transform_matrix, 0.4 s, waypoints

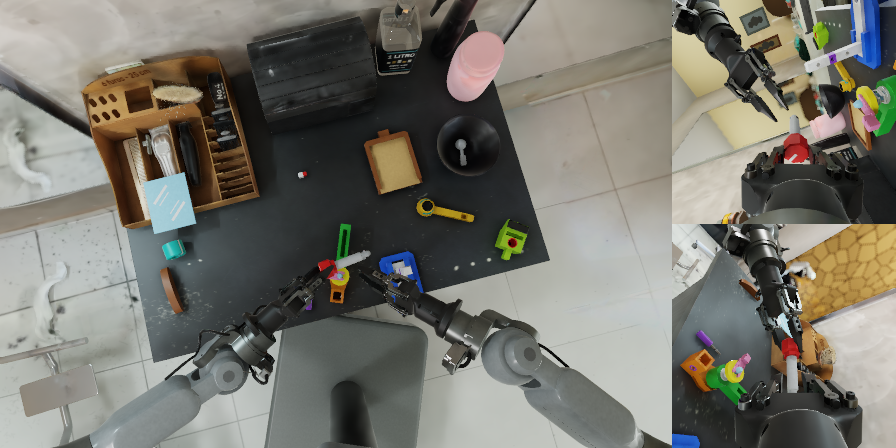R 444 57 208, 35 87 -35, 45 17 87, 30. L 446 130 196, 77 -64 4, 25 24 -94, 35. Camera 421 114 1150, 12 1 -99, 14 -99 1
right matrix: -0.822 0.453 0.346 0.444 0.463 0.175 0.869 0.057 0.333 0.874 -0.353 0.208; gripper: 0.030
left matrix: -0.586 0.250 0.770 0.446 -0.734 0.239 -0.636 0.130 -0.344 -0.938 0.043 0.196; gripper: 0.035

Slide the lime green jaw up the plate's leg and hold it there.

right matrix: -0.819 0.452 0.353 0.442 0.470 0.174 0.866 0.043 0.330 0.875 -0.355 0.208
left matrix: -0.588 0.249 0.770 0.446 -0.731 0.246 -0.637 0.137 -0.348 -0.937 0.037 0.196; gripper: 0.021
